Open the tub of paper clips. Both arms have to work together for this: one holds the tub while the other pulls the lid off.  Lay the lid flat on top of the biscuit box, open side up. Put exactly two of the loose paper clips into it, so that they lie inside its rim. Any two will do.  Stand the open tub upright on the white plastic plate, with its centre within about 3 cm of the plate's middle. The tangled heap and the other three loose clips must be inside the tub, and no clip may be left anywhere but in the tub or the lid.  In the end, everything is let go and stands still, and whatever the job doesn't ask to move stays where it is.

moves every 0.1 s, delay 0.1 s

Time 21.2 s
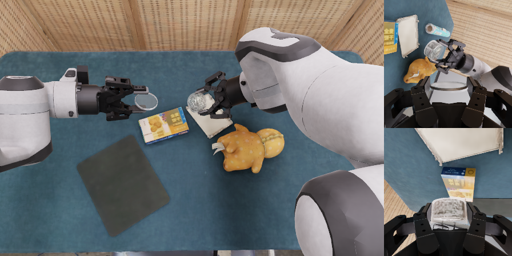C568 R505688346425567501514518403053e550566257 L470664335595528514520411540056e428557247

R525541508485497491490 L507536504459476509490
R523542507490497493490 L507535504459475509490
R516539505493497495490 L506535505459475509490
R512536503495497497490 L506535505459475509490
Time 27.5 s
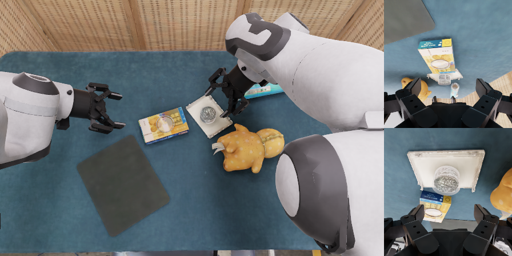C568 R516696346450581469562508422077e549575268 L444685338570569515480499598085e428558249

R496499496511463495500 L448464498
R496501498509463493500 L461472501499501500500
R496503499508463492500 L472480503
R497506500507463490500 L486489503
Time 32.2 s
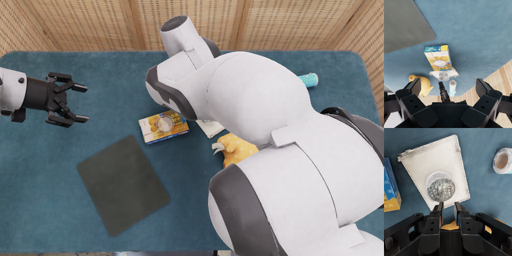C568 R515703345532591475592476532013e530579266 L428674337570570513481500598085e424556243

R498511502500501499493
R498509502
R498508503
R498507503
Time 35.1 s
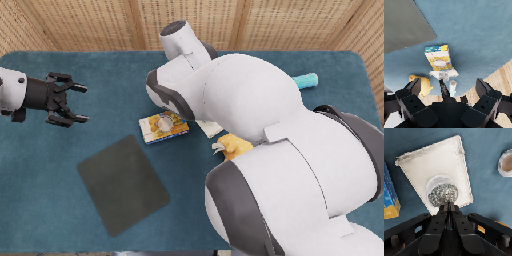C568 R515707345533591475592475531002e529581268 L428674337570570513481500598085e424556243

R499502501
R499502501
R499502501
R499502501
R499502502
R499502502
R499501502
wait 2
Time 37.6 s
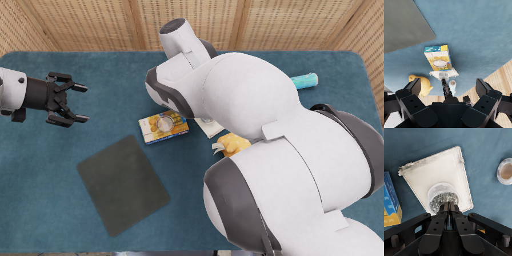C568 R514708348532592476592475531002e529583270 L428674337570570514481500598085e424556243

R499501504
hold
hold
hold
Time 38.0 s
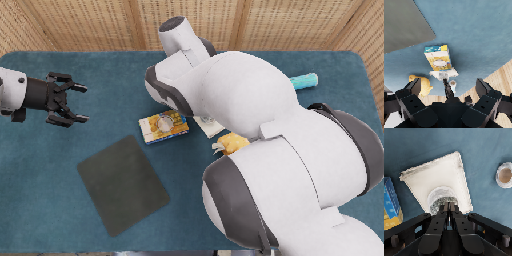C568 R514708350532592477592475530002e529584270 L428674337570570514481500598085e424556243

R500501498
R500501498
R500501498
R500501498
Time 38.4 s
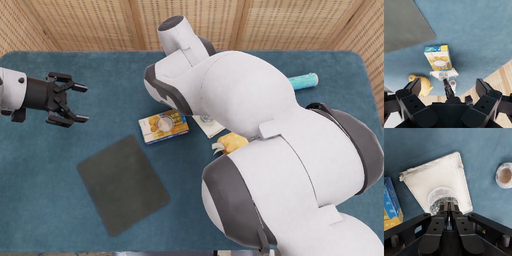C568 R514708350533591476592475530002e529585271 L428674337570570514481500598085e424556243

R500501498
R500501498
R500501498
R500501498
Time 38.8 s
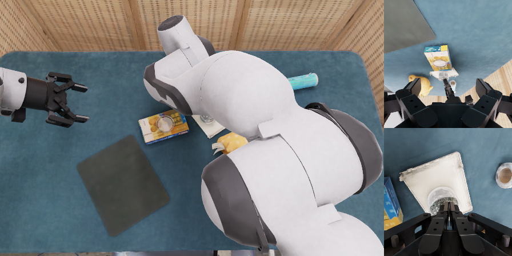C568 R514708350533591475592475531002e529585271 L428674337570570514481500598085e424556243

R500501498
R500501498
R500497498
R500494499
R500492500
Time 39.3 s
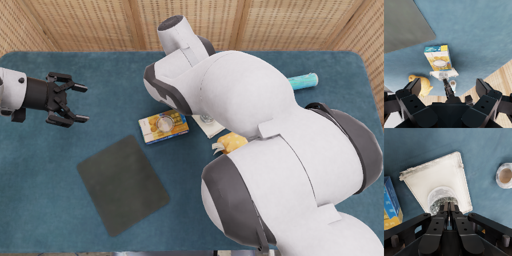C568 R514708350533591475592475531002e529585271 L428674337570570514481500598085e424556243

R500490501
R498491502498500507498
R497492503497500513498
R495492503494500520498
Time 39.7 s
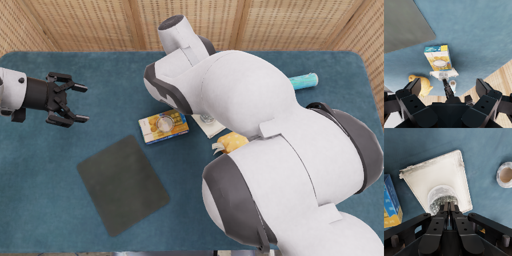C568 R514708350532591474592477533002e530585271 L428674337570570514481500598085e424556243

R494492503493501525498
R494492503496501519498
R495492503499501511498
R493492502501500505498
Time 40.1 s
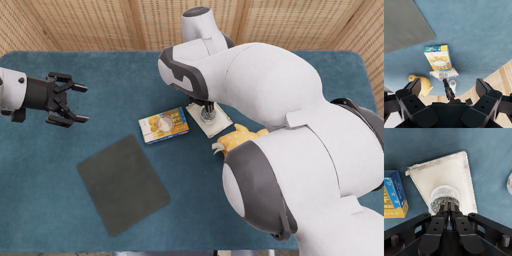C568 R514708350515593467594497533002e536585274 L428674337570570514481500598085e424556243

R490492501502500503498
R490492501
R493492502
R496492503
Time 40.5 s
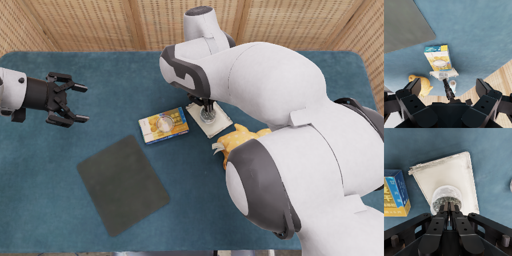C568 R513708350512593466594500534002e537585274 L428674337570570514481500598085e424556243

R498492502
R500493501
R501496499
R502499498
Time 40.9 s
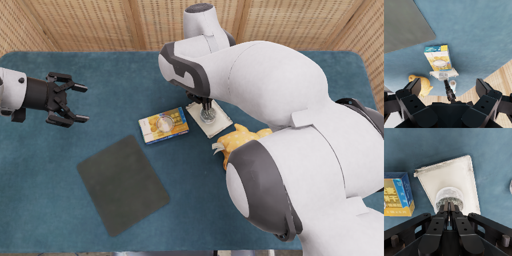C568 R512706351511594468594500533002e537584273 L428674337570570514481500598085e424556243

R502501497
R502502497
R502502497
R501500498
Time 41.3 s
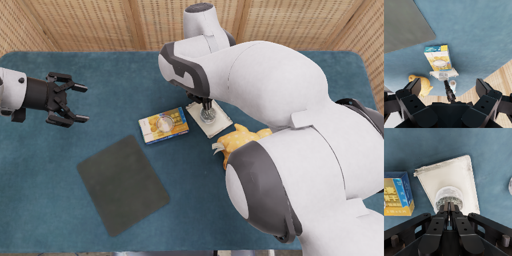C568 R512706351511594468594500533002e536584273 L428674337570570514481500598085e424556243

hold
hold
hold
hold
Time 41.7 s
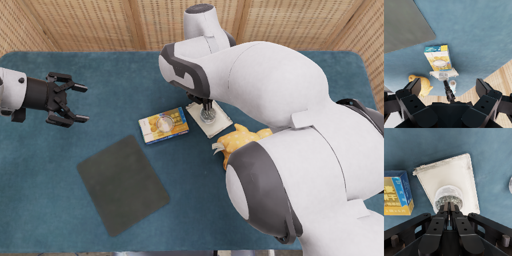C568 R512706351511594468594500533002e536584273 L428674337570570514481500598085e424556243

hold
R500501500499500500514
R500501500499500500510
R500501500499500500508
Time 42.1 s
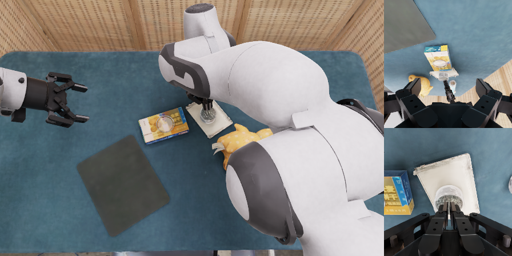C568 R512705351511594468594500533009e536583273 L428674337570570514481500598085e424556243

hold
hold
hold
hold
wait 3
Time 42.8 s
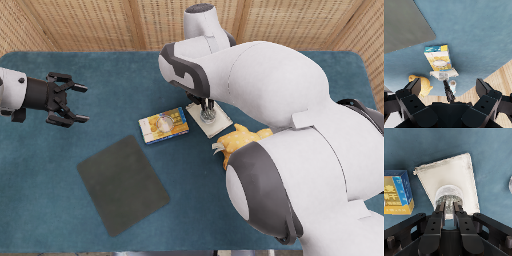C568 R512705350511594468594500533013e536583273 L428674337570570514481500598085e424556243

hold
R500501502
R500501502
R500501502
R500501502
R500500503
R500500502
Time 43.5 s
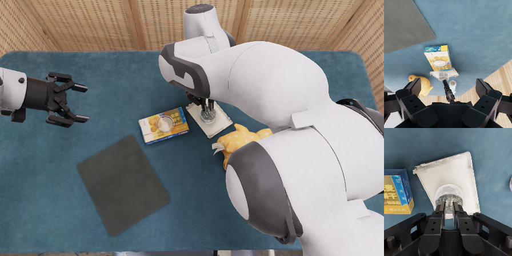C568 R512706350511594467594500533013e536584273 L428674337570570514481500598085e424556243

hold
hold
hold
hold
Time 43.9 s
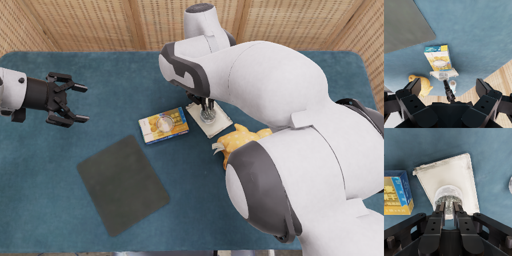C568 R512706351511594467594500533013e536584273 L428674337570570514481500598085e424556243

R498500499500499500500
R497500497500497500500
R497500497500497500500
R496500496501497499500
R497500497
R497500497
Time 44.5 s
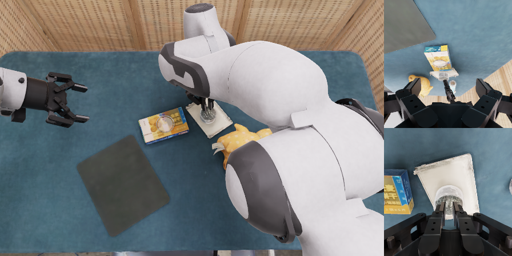C568 R512706350511594467594501535013e536584273 L428674337570570514481500598085e424556243

R499500497
R500500497
R500500498
R501500498
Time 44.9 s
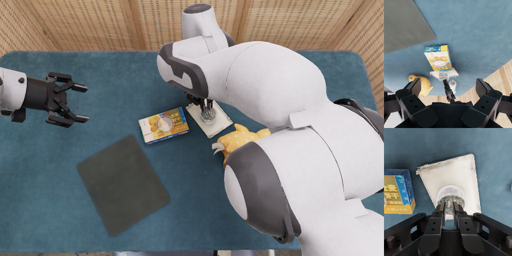C568 R511706350512594467594501535013e536584273 L428674337570570514481500598085e424556243

R502500498
R502500498
hold
hold
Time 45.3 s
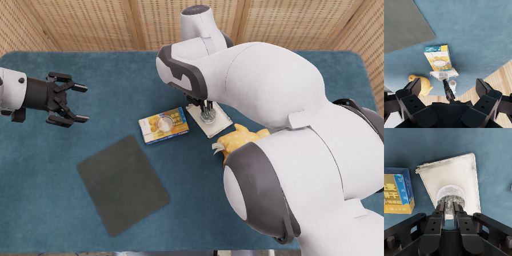C568 R511706350513594468593500537013e536584273 L428674337570570514481500598085e424556243

R500498500
R500497499
R500497499
R500498499
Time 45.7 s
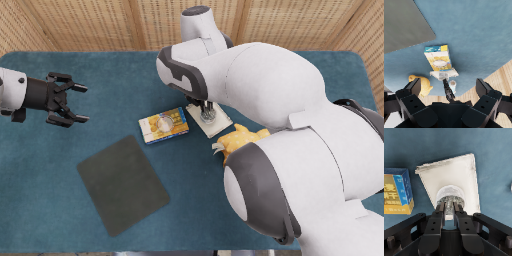C568 R512706350513594468593499537013e536584272 L428674337570570514481500598085e424556243

hold
hold
hold
hold
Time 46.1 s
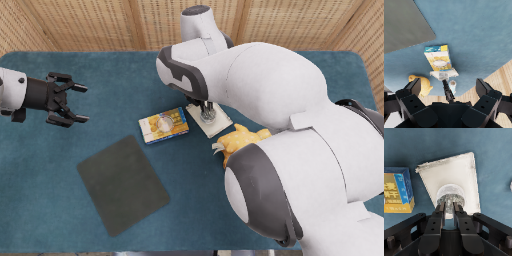C568 R512706350513594469593499536013e536583272 L428674337570570514481500598085e424556243

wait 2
R500502502
R500504503
R500505503
R500507503
R500508502
R500509502
R500510503
R500510503
R499509503
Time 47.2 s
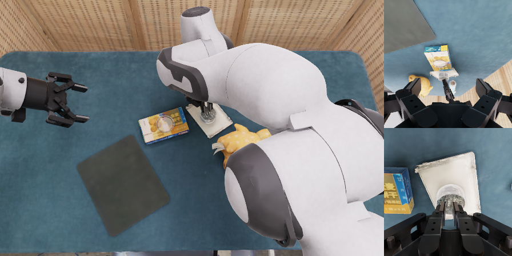C568 R512706349513594469593499536013e536583272 L428674337570570514481500598085e424556243

R499508503
R499507503
R499506504
R499506504
R499506504
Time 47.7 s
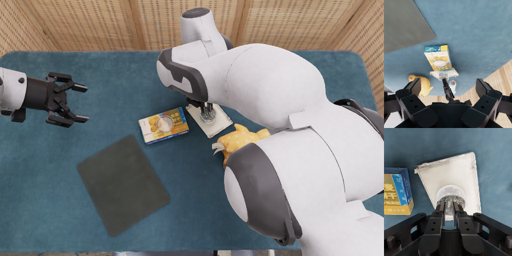C568 R512707349513594469593499536013e536583272 L428674337570570514481500598085e424556243

R499504504
R499502504
R500501504
R500501503
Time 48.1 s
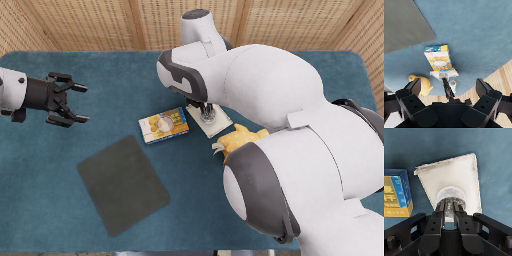C568 R511708350513594469593499536013e536584273 L428674337570570514481500598085e424556243

R500501502
hold
hold
hold
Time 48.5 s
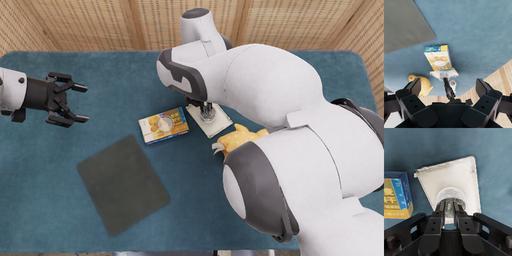C568 R511708350513594469593499536013e536585273 L428674337570570514481500598085e424556243

hold
hold
R501501499499500500494
R500501499499499500494
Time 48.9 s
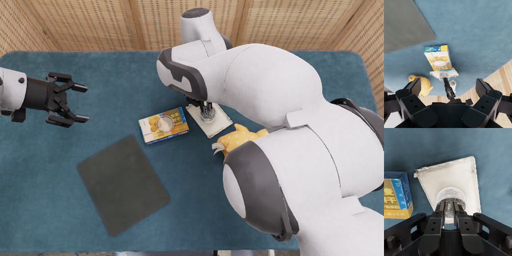C568 R511708350513594469593499536012e536585273 L428674337570570514481500598085e424556243

hold
hold
hold
hold
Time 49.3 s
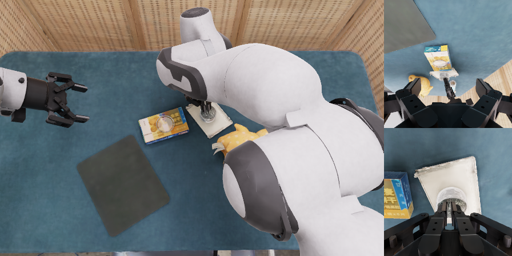C568 R511708350513594468593499536007e536585273 L428674337570570514481500598085e424556243

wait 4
R501498498
R502496497
R501490496
R500484496
R493469494
R486454492500501500500
R464453484500503501500
R446456477501504500500
R431468470501505500500
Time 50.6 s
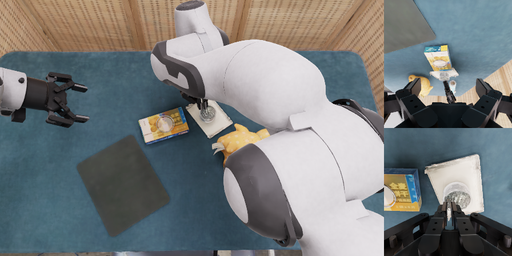C568 R504700349512594468594500535007e534583271 L428674337570570514481500598085e424556243

R424479466500506500500
R427494467500507501500
R434503470499507501500
R456514480499506502500
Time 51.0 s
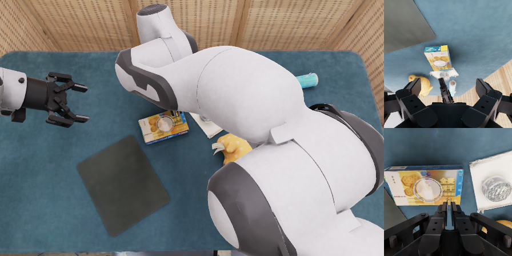C568 R485698340513594468595498532007e529582269 L428674337570570514481500598085e424556243

R473524490500504502500
R487523499500503503500
R493519502500503503500
R493508503501503503500
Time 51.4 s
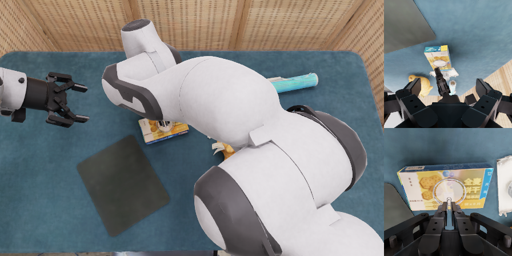C568 R477705336513593467595498530007e526585269 L428674337570570514481500598085e424556243

R493499503501502503500
R492494502501502503500
R492492502501502503500
R493492501501502503500
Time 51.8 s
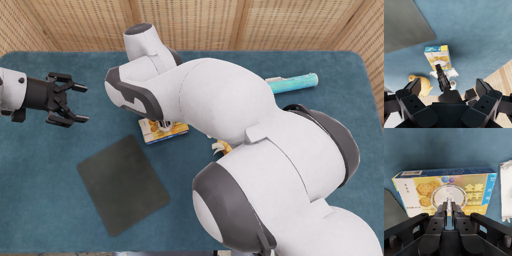C568 R477708337512593466596498529007e525587271 L428674337570570514481500598085e424556243

R493493500501502503500
R495494499
R497494499
R499495498
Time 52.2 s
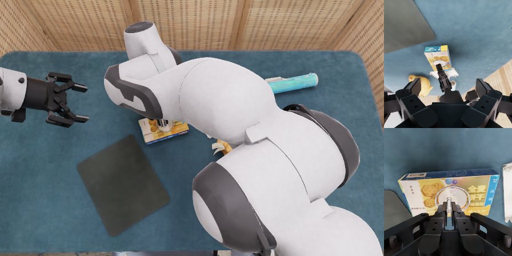C568 R476708337510594467596500527007e525587271 L428674337570570514481500598085e424556243

R501495498
R502497497
R502498497
R503500496
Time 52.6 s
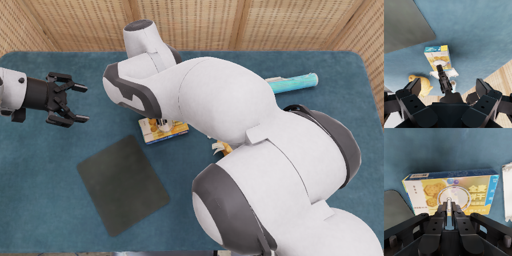C568 R475706338509594467596500527007e525586270 L428674337570570514481500598085e424556243

R503501496
R502501498
hold
hold
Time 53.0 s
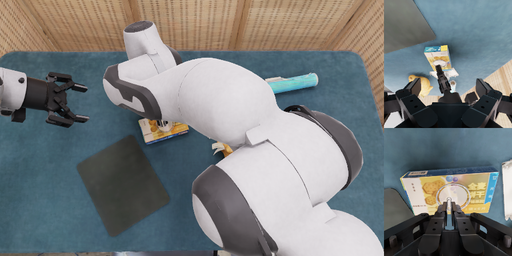C568 R476706337509594467596500527007e525586270 L428674337570570514481500598085e424556243

hold
hold
R500499500500500500506
R500499500500500500506
R500497500
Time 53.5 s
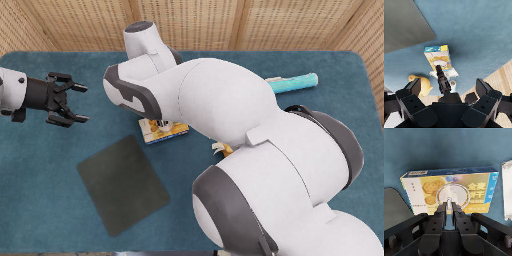C568 R476706337509594467596500527011e525585270 L428674337570570514481500598085e424556243

R500495500
R501488500
R502482499
R513471501499499501500
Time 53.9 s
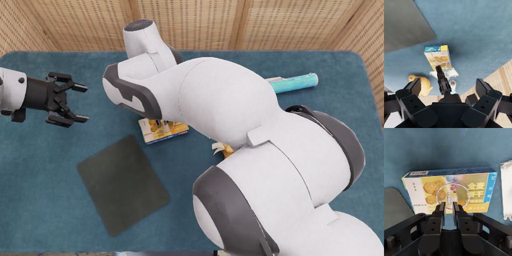C568 R475705337509594468596500527013e526584269 L428674337570570514481500598085e424556243

R524461502497499502500
R548466505495498506500
R566475509494497510500
R580487510494496513500
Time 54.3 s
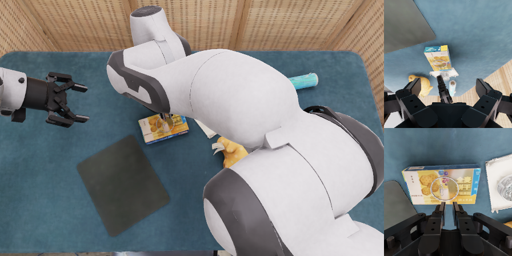C568 R482696340506594468595504529013e530580267 L428674337570570514481500598085e424556243

R584496510493496514500
R574505507494496513500
R562512506494496511500
R537517502496496507500
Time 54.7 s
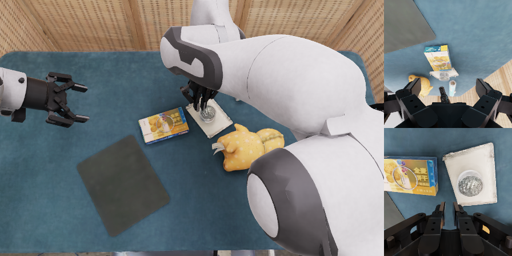C568 R508694345494593463593518532013e542577268 L428674337570570514481500598085e424556243

R516520500497497504500
R500517499497498502500
R493514500
R493510502
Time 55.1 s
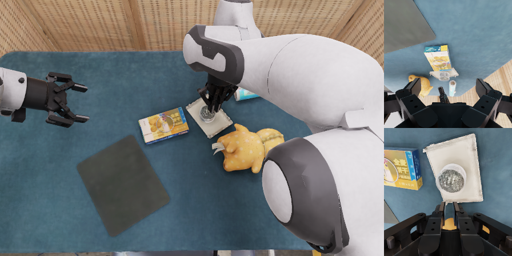C568 R516698345491591461591523534013e546577270 L428674337570570514481500598085e424556243

R494507504
R495506505
R495505505
R496505505
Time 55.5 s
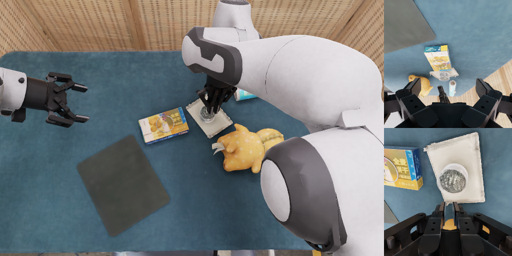C568 R516699344492591460591523534013e546578270 L428674337570570514481500598085e424556243

R497504506
R498503506
R500501504
R501499502
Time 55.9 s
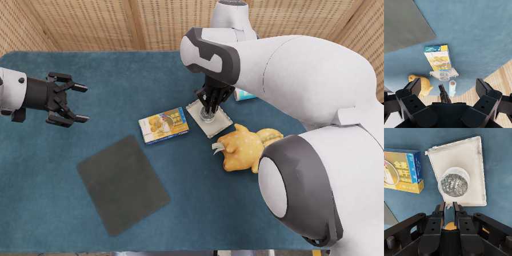C568 R515700345491591460591524534013e546579271 L428674337570570514481500598085e424556243

R501498500
R501498499
R501498498
R501498497
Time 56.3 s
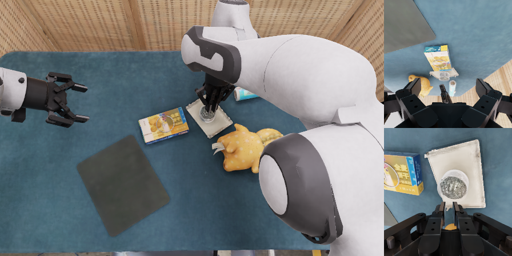C568 R515700346490591460591524534013e546580272 L428674337570570514481500598085e424556243

R501499497
R501499497
R501499498
R501499499
hold
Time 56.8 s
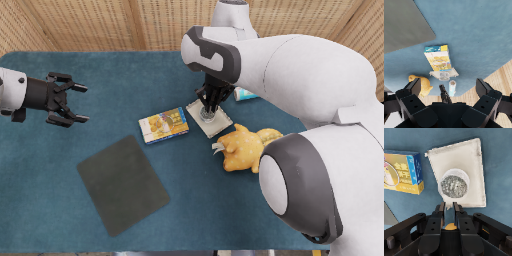C568 R515700346491591460591525534013e546580272 L428674337570570514481500598085e424556243

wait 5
R501505501501500500489
R501511503501500500489
R502515504501500500492
R501520505
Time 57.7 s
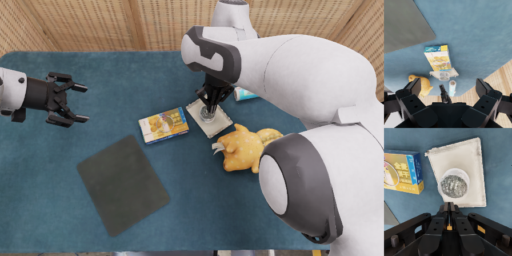C568 R515700346491591459591525534002e546580272 L428674337570570514481500598085e424556243

R501521505
R500520506
R500516507
R500511507
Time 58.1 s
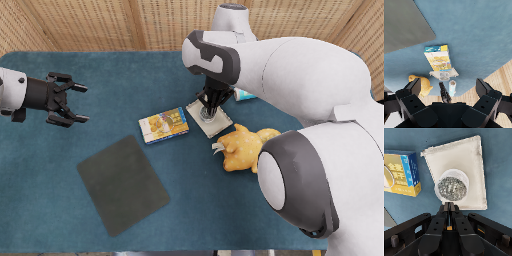C568 R515704345490590458591525533002e546581273 L428674337570570514481500598085e424556243

R500508508
R500507507
R500507507
R500507506
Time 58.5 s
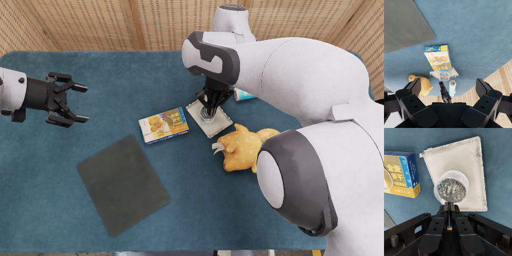C568 R515705345490591459591525533002e546582274 L428674337570570514481500598085e424556243

R500507505
R500505504
R500503502
hold
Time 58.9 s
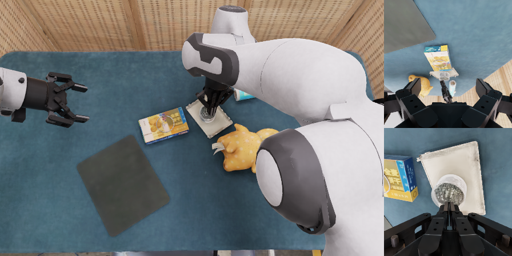C568 R515707347491591460591524534002e546583274 L428674337570570514481500598085e424556243

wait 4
R500501499
R500503499
R500504499
R500505499
R500504499
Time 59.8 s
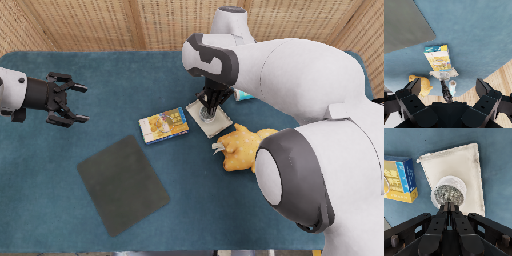C568 R515707347491591460591524534002e546583274 L428674337570570514481500598085e424556243

R500503499
R500502499
R500502499
R500502499
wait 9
R498501501
R496501503
R494501505
R492501506
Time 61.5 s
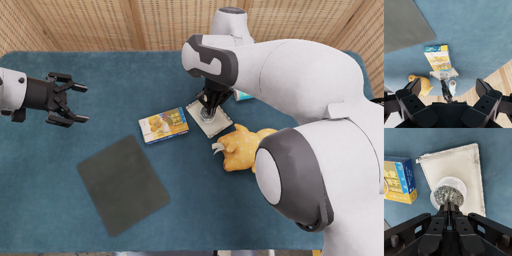C568 R515708347491591460591524534002e546584275 L428674337570570514481500598085e424556243

R492501507
R491501509
R491501510
R491501510
